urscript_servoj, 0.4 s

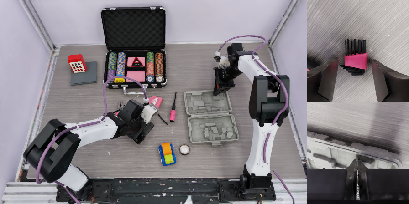R joints 1 126 97 -51 -19 -2, 424 -239 35, 15 34 -93, 12 -94 -32, 0. L joints -39 89 40 -12 2 5, 237 104 17, 35 -34 -87, -70 -71 0, 56. Camera -156 19 971, 49 2 -87, 0 -100 -2
servoj([0.0161, 2.2073, 1.6980, -0.8895, -0.3374, -0.0427]) # right
rq_move(255) # right
servoj([-0.6853, 1.5497, 0.7008, -0.2109, 0.0432, 0.0927]) # left
rq_move(100) # left

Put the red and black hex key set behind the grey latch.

servoj([0.0147, 2.2174, 1.6947, -0.8802, -0.3182, -0.0463]) # right
servoj([-0.6883, 1.5509, 0.6941, -0.2044, 0.0427, 0.1008]) # left
rq_move(192) # left
